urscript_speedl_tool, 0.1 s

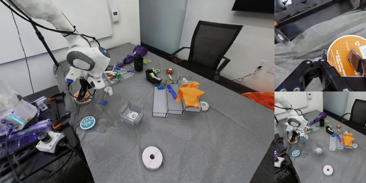R -383 477 495, -64 77 -6, -9 0 100, 46. Camera 537, -4 68 74, 100 6 0

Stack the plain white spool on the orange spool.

speedl(in_tool([0.043, -0.015, -0.073, 0.00, 0.00, 0.00]), a=5)
rq_move(99)
